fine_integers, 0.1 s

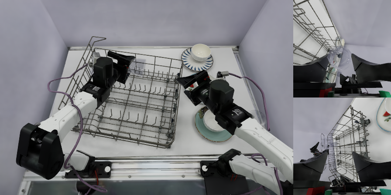R 306 -121 235, 88 34 -33, -14 -48 -86, 88. L 411 117 251, 91 -27 -32, 25 -28 93, 73. Camera -111 44 856, 50 0 -87, -1 -100 0
30620,-12144,23522,-19079,7980,-10551,8821,41108,11714,25096,17436,10419,9769,7342

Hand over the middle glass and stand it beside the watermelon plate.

31701,-8416,25681,-17334,8621,-10422,8840,41606,8421,26890,15954,9021,8658,4806
